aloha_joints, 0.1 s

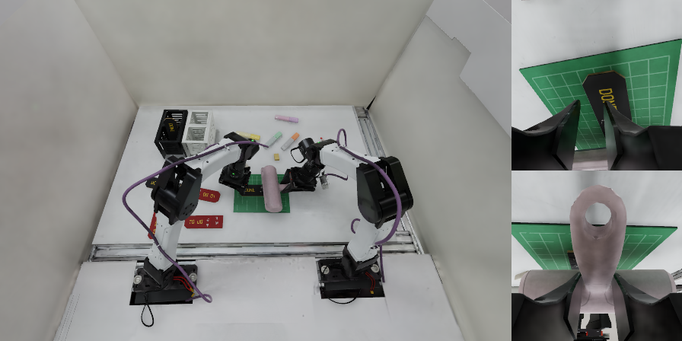R joints 17 105 68 -50 -19 105, 297 -117 53, -6 33 -94, -100 -5 4, 29. L joints -39 124 98 -71 -5 -110, 304 48 42, -4 15 -99, 95 -30 -8, 25. Camera -110 19 852, 52 -3 -85, -4 -100 0
[-0.686, 2.166, 1.719, -1.247, -0.080, -1.916, 0.28, 0.296, 1.841, 1.183, -0.874, -0.338, 1.840, 0.33]

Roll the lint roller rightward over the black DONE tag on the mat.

[-0.682, 2.129, 1.690, -1.237, -0.144, -2.046, 0.27, 0.369, 1.869, 1.239, -0.829, -0.324, 1.955, 0.00]
